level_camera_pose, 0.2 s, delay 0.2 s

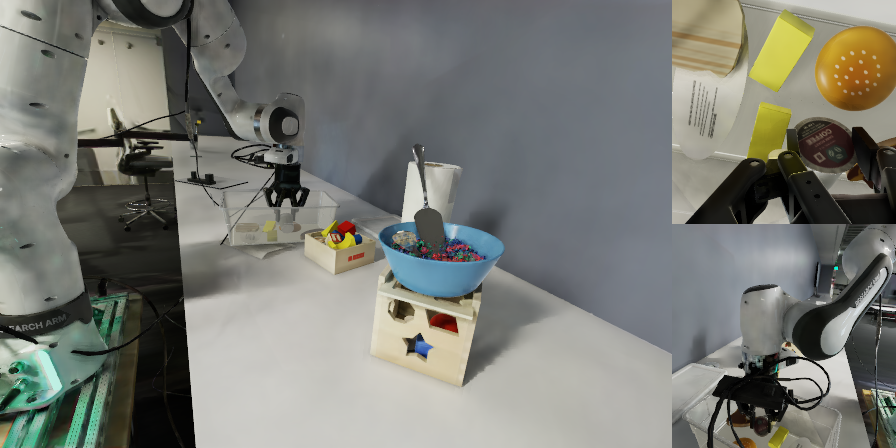R -135 309 944, -3 100 -2, 88 4 47, 43. Camera 367, 2 32 95, 100 -6 0
R466577486497600498588504547043

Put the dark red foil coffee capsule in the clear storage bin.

R466580487500600500588500547069
